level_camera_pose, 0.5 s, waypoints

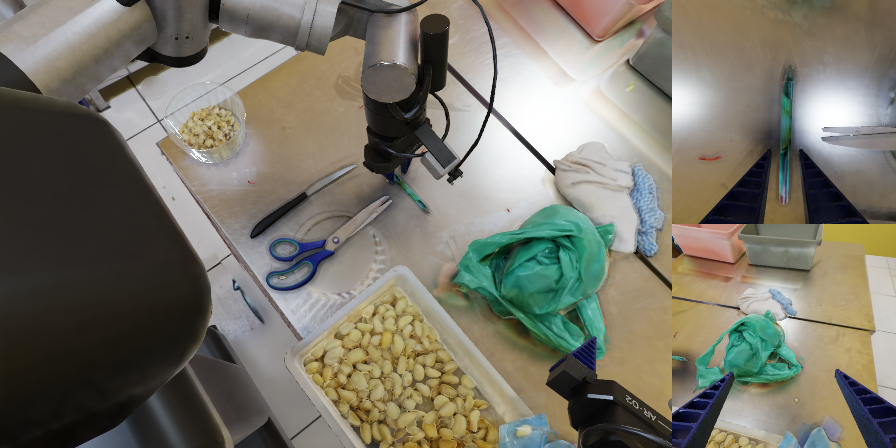R 322 529 18, 51 57 64, 79 -1 -62, 103. L 118 769 357, 18 96 -21, -74 -1 -68, 29. Camera 785, 1 94 33, 100 -1 0
R581632255551557564579499438103 L529692339518596479426499432029

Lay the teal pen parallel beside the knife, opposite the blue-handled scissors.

L530693339518596479426499433024
